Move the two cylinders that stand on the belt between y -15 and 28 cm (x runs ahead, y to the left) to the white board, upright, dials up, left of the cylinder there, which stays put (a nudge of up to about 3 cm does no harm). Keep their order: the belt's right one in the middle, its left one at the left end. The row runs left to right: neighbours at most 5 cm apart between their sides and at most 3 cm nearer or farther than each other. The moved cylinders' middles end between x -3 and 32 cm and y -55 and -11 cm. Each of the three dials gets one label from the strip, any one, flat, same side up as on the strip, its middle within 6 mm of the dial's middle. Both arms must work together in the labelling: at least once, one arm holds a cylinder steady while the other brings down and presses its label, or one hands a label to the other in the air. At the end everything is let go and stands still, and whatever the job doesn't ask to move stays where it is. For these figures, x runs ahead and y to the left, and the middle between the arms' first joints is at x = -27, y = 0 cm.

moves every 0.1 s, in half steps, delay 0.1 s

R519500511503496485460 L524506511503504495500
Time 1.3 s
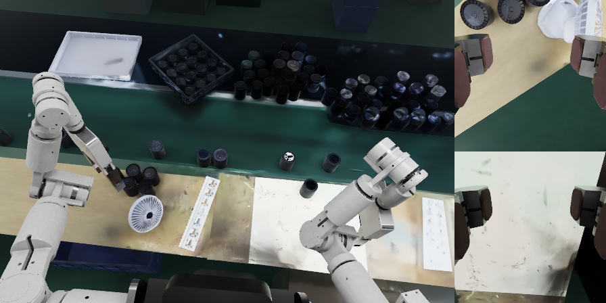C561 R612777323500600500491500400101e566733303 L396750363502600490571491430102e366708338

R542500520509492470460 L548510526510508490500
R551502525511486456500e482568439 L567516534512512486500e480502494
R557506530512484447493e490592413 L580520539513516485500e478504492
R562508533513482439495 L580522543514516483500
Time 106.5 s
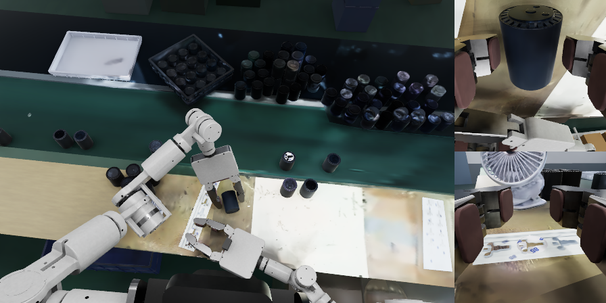C561 R466799329411506546546504589051e613772216 L505806360526591468596478518088e426719331

R500500500500500500507
hold
hold
hold
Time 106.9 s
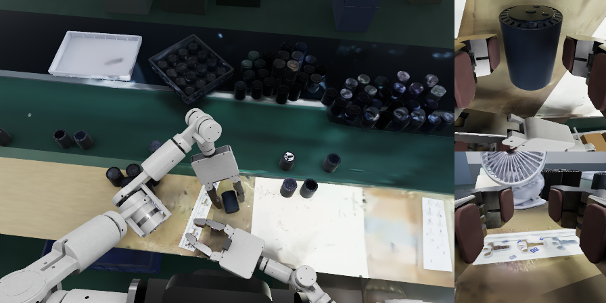C561 R466799329411506546546504589055e613772216 L505806360526591468596478518089e426719331

hold
hold
hold
hold
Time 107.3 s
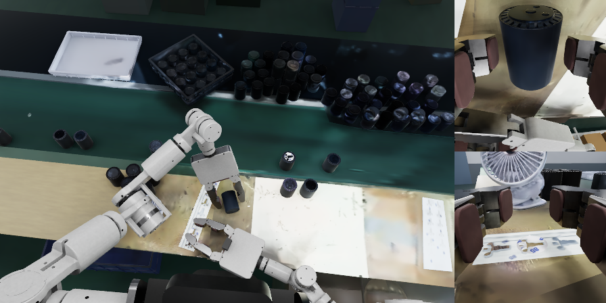C561 R466799329411506546546504589058e613772216 L505806360526591468596478518088e426719331

hold
hold
R500500500500500500507
hold
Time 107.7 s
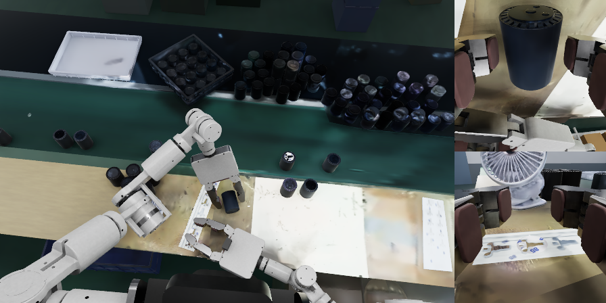C561 R466799329411506546546504589056e613772216 L505806360526591468596478518086e426719331

hold
R500500500500500500505
hold
hold
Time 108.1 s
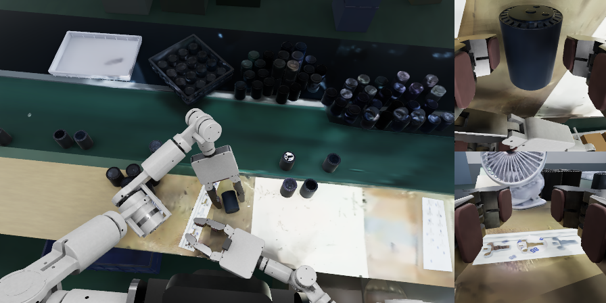C561 R466799329411506546546504589051e613772216 L505806360526591468596478518085e426719331

L500500500500500500505
hold
hold
hold
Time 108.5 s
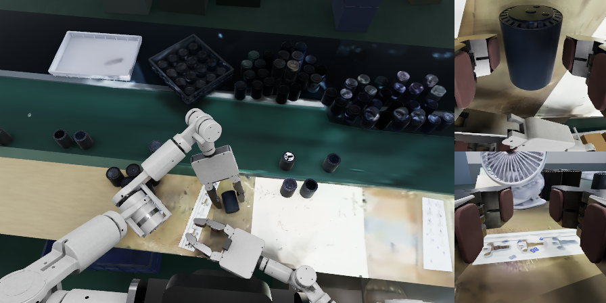C561 R466799329411506546546504589051e613772216 L505806360526591468596478518089e426719331

R500500500500500500507 L500500500500500500460
L500500500500500500460
L500500500500500500460
R500500500500500500506 L500500500500500500475
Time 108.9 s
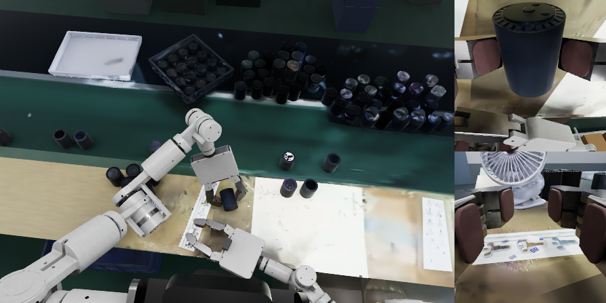C561 R466799329411506546546504589058e613772216 L504806360526591468596479518040e426719331

L500500500500500500473
L500500500500500500475
R500500500500500500505 L500500500500500500475
L500500500500500500475
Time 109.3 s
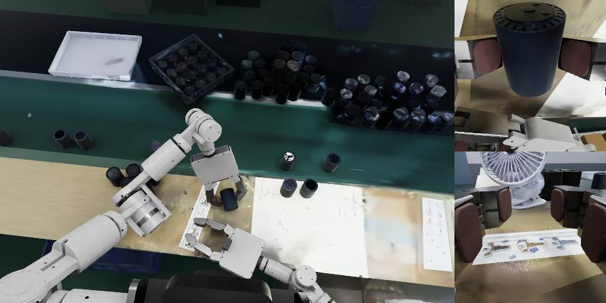C561 R466799329411506546546504589057e613772216 L504806360526591468596479517037e426719331

hold
hold
hold
hold
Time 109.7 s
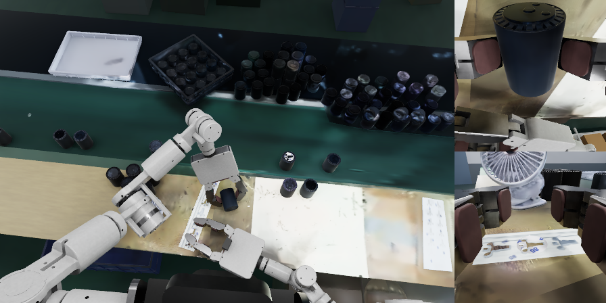C561 R466799329411506546546504589054e613772216 L504806360526591468596479517037e426719331

hold
R500500500500500500507
hold
hold
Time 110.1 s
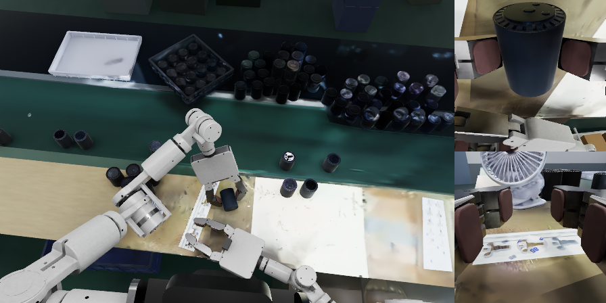C561 R466799329411506546546504589051e613772216 L504806360526591468596479517037e426719331

R500500500500500500505
hold
hold
hold
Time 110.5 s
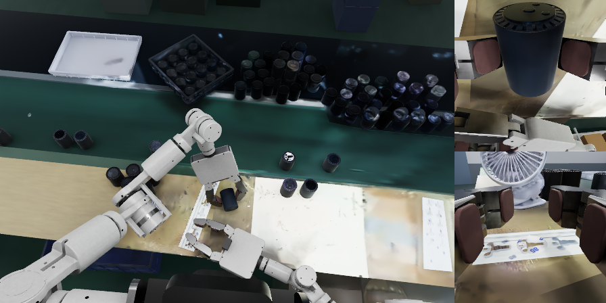C561 R466799329411506546546504589053e613772216 L504806360526591468596479517037e426719331

R500500500500500500505
hold
hold
R500500500500500500507
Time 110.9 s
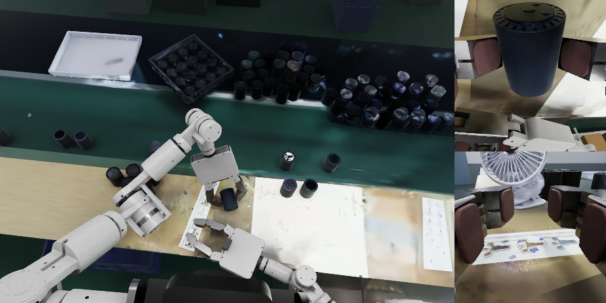C561 R466799329411506546546504589057e613772216 L504806360526591468596479517037e426719331

hold
hold
R500500500500500500505
hold
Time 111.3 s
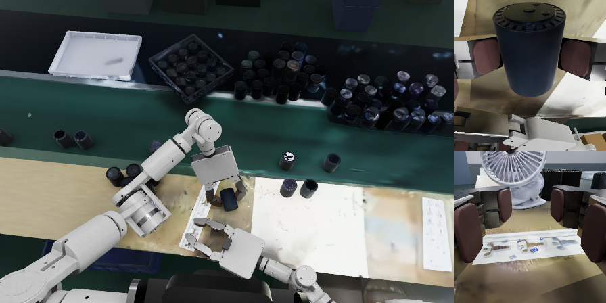C561 R466799329411506546546504589057e613772216 L504806360526591468596479517037e426719331

hold
hold
R500500500500500500505
hold
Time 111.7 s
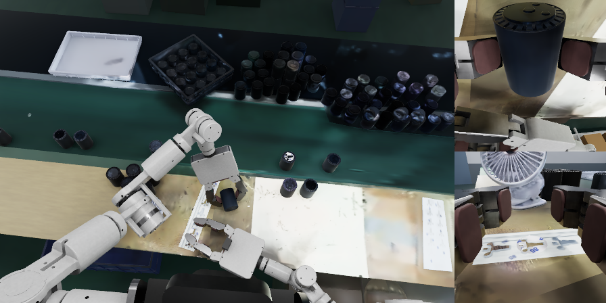C561 R466799329411506546546504589054e613772216 L504806360526591468596479518037e426719331

hold
R500500500500500500506
hold
hold
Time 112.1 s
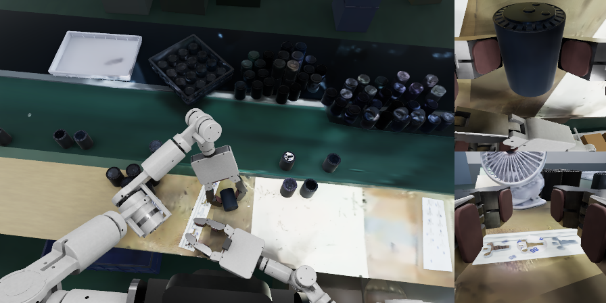C561 R466799329411506546546504589051e613772216 L504806360526591468596479518037e426719331

R500500500500500500505
hold
hold
hold
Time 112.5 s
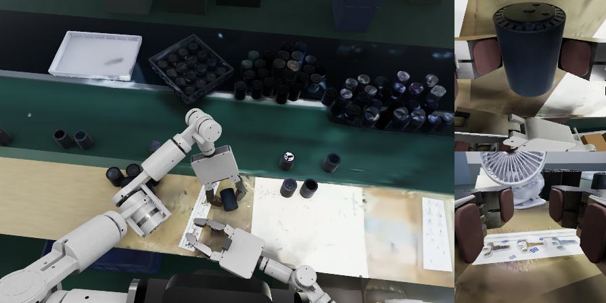C561 R466799329411506546546504589052e613772216 L504806360526591468596479518037e426719331

R500500500500500500506
hold
hold
R501500498500500500507
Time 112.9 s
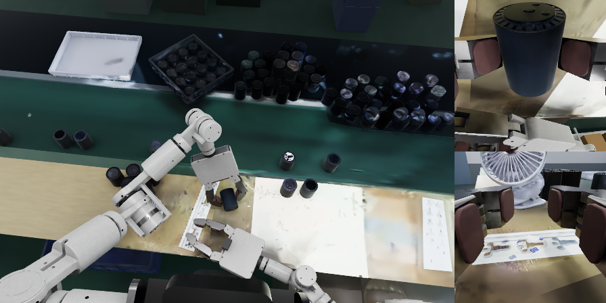C561 R466799329411506546546504589057e613772216 L504806360526591468596479518037e426719331

hold
hold
R500500500500500500506
hold
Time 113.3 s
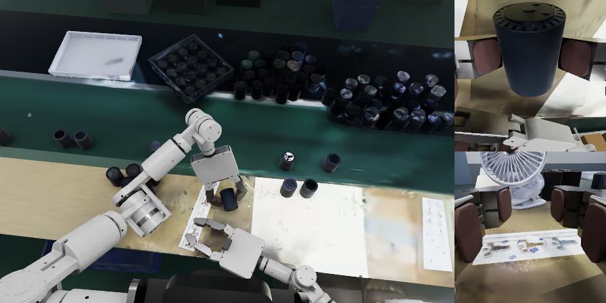C561 R466799329411506546546504589056e613772216 L504806360526591468596479518037e426719331

hold
hold
R500500500500500500505
hold
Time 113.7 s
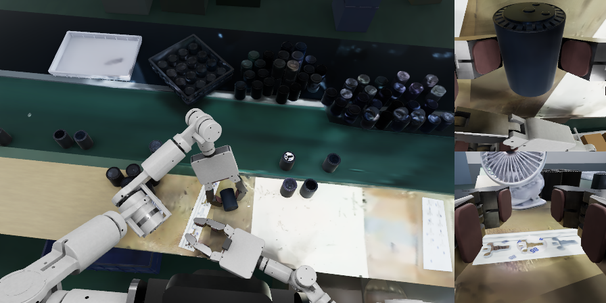C561 R466799329411506546546504589053e613772216 L504806360526591468596479518037e426719331

hold
R500500500500500500506
hold
hold
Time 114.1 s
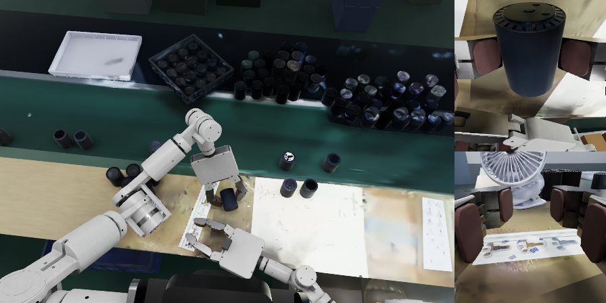C561 R466799329411506546546504589051e613772216 L504806360526591468596479518037e426719331

R500500500500500500507 L500468500
L502438501
L512430508510508492490
R500500500500500500505 L518436510522516486490e453508516
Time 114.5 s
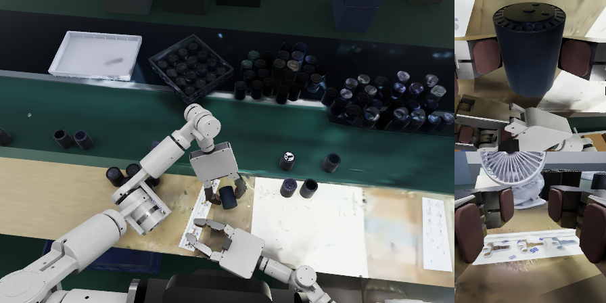C561 R466799329411506546546504589057e613772216 L504796361527592471596477515037e423719332

L525462513531526480490e430532513
L521490515538532477490
L528496512539532476490
L529496510537532475490e432548489
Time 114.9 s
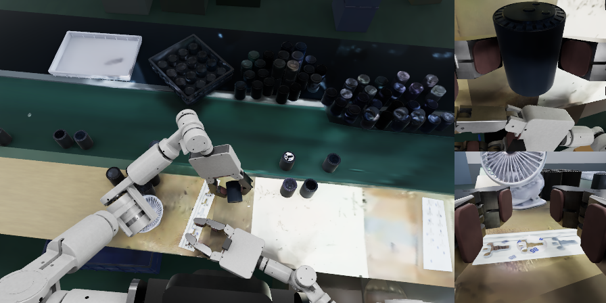C561 R466799329411506546546504589057e613772216 L511790363538592487591460486037e412726332

L529494510536532476490e426542490
L525496513538532477490
L531496512539532476490
L528498509537532475490
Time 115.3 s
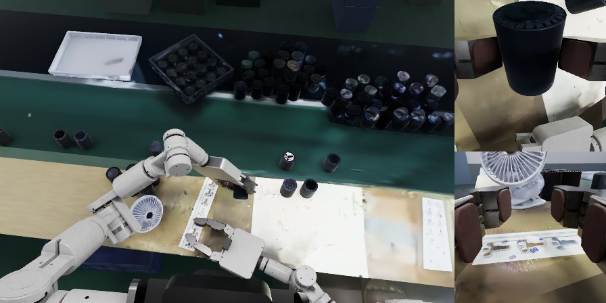C561 R466799329411506546546504589053e613772216 L519788367554584502575453453037e399736328

L528502509536532476490
R500500500500500500507 L525508513536530476490
R500500500 L528512512537532475490
L526516511536532476490
